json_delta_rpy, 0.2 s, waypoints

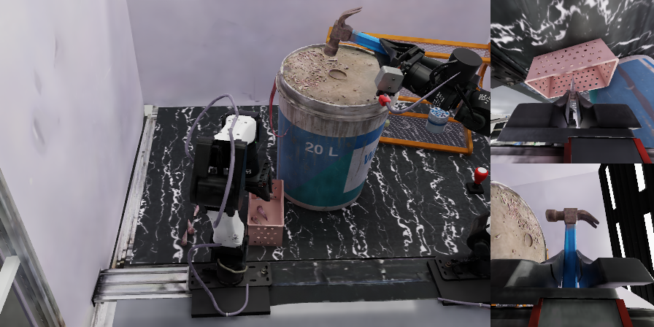R 233 -36 489, 64 74 22, -7 -22 97, 25. L 184 208 104, 9 -12 -99, 95 -29 12, 14. Camera -738 297 997, 76 -3 -65, -4 -100 0

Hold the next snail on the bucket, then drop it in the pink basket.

{"right": {"rotation": {"roll": 0.0, "pitch": 0.0, "yaw": 0.1}, "grip": 0.00}, "left": {"position": {"x": 5.1, "y": 0.0, "z": -24.0}, "rotation": {"roll": -0.5, "pitch": -0.9, "yaw": 0.0}, "grip": 0.34}}
